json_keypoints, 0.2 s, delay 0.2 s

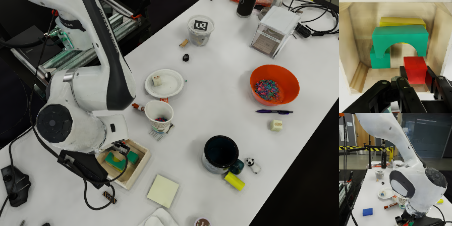R 482 -230 58, -6 26 -96, -97 -23 0, 29. Camera 783 -306 764, -32 34 -88, 73 68 -1
{"arm": {"points": [489.2, -260.2, 173.5, 505.8, -223.8, 57.7, 457.6, -235.3, 57.8]}}

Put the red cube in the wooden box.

{"arm": {"points": [496.1, -263.7, 162.6, 518.7, -226.6, 46.5, 458.3, -240.8, 46.8]}}
